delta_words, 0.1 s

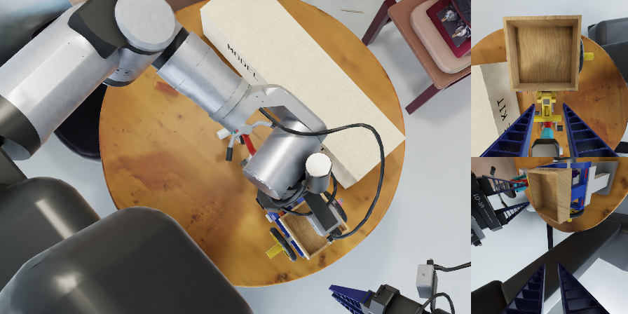R 169 1035 -61, -70 58 43, 31 78 -55, 21. L 99 1102 108, 13 98 -17, -80 0 -59, 41. Camera 1312, 0 99 16, 100 0 0

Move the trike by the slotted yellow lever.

R right 0 open 1 L down 6 away 5 tipaway 1 open 1
